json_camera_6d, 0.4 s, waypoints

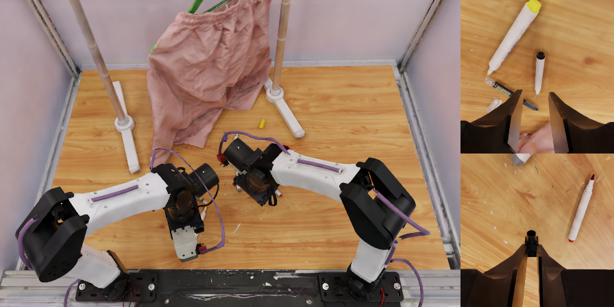R 86 121 1001, -8 29 95, 66 -70 27, 12. L -124 160 976, 2 52 86, -96 26 -13, 30. Camera 979, -3 -50 -86
{"right": {"position": [0.086, 0.121, 1.001], "rotation": [-0.745, -0.653, 0.135, 0.662, -0.699, 0.270], "gripper": 0.012}, "left": {"position": [-0.124, 0.160, 0.976], "rotation": [0.290, 0.816, -0.500, -0.957, 0.260, -0.131], "gripper": 0.030}}

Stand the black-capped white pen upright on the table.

{"right": {"position": [0.100, 0.088, 1.001], "rotation": [-0.677, -0.735, 0.043, 0.729, -0.661, 0.180], "gripper": 0.000}, "left": {"position": [-0.131, 0.165, 0.981], "rotation": [0.265, 0.829, -0.493, -0.964, 0.222, -0.145], "gripper": 0.029}}
